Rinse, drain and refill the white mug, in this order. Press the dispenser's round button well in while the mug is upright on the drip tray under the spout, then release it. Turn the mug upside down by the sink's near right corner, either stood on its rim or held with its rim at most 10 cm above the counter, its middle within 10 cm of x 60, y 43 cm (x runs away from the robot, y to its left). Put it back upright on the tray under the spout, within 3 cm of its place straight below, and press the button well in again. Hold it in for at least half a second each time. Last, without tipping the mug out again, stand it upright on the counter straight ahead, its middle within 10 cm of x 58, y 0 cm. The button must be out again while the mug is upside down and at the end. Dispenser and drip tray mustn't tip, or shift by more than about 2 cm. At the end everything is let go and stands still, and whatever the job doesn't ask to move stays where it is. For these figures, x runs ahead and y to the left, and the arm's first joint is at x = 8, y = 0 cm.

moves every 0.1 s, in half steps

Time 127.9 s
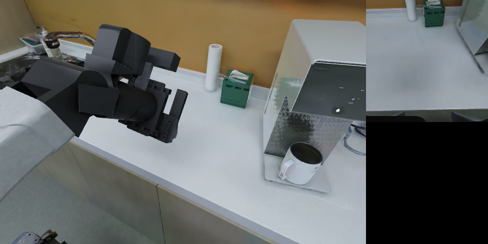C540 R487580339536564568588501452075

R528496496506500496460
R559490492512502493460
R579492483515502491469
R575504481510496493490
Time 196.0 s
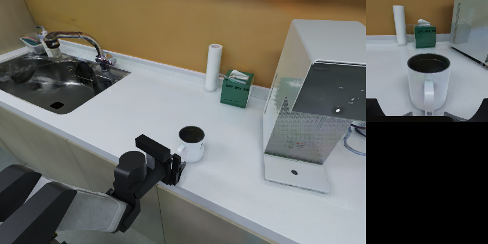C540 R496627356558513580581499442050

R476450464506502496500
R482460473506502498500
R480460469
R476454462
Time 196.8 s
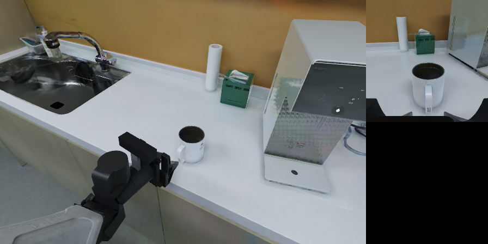C540 R491617349559511580581499441050

R498494494
R498494494
R498494496
R498496498
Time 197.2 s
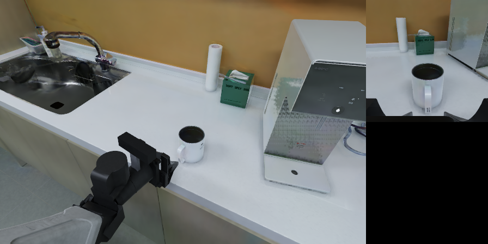C540 R491617349559510580581499441050

hold
hold
hold
hold
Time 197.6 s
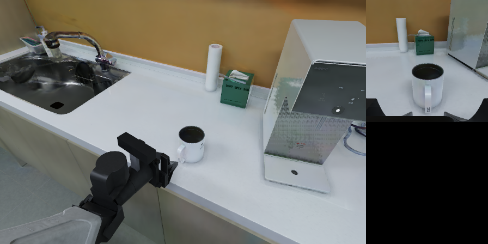C540 R491617348559510580581499441050

hold
hold
hold
hold
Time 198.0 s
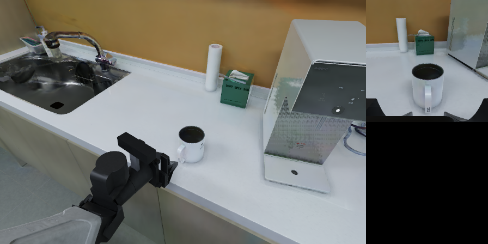C540 R491617348559510580581499441050

hold
hold
hold
hold
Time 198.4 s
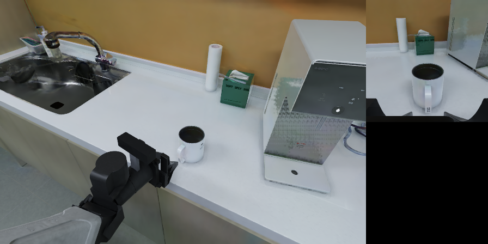C540 R491617348559510580581499441050

done
